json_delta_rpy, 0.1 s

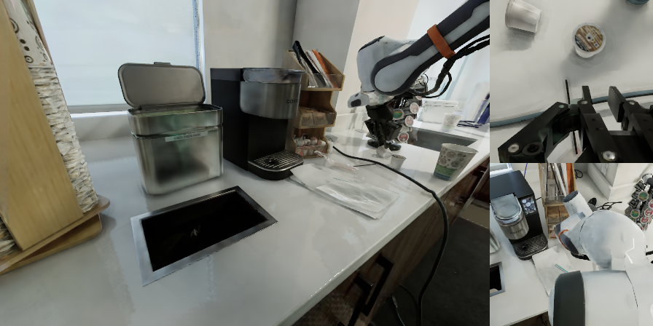R 534 -308 100, -20 -39 -90, -91 41 3, 26. Camera 265 495 316, 74 -52 -42, -56 -83 4

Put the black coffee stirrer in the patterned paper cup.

{"arm": {"position": {"x": 3.9, "y": 5.2, "z": -3.4}, "rotation": {"roll": 0.3, "pitch": -0.2, "yaw": 1.1}}}
